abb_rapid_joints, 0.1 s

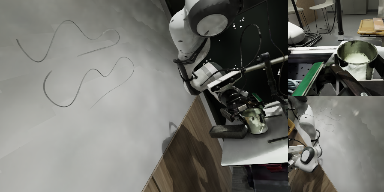R joints -147 -59 123 -127 61 59 -8, 288 40 113, -43 88 -22, 90 42 -10, 61. Camera 239 607 434, 58 -79 -18, -77 -47 -44
MoveAbsJ [-147.1,-59.2,123.0,-126.7,61.0,58.7,-7.7], vmax, fine, tool0;
g_MoveTo 60.7;

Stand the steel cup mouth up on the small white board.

MoveAbsJ [-147.3,-60.4,123.5,-125.8,61.4,59.3,-7.2], vmax, fine, tool0;
g_MoveTo 84.3;
